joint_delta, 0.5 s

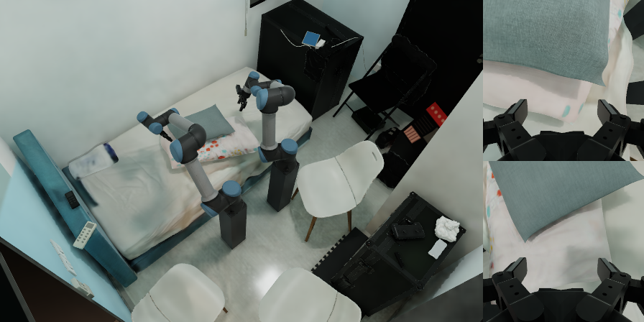R joints -208 -73 109 -118 -67 -86, 555 -285 713, 7 41 -91, 84 -52 -17, 85. L joints -179 -54 77 -99 -112 90, 653 299 719, -22 -38 -90, -97 -1 24, 85. Camera -857 917 2775, 42 -36 -83, -65 -76 1

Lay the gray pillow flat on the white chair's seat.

R508659469371578226500 L520628432428424649500
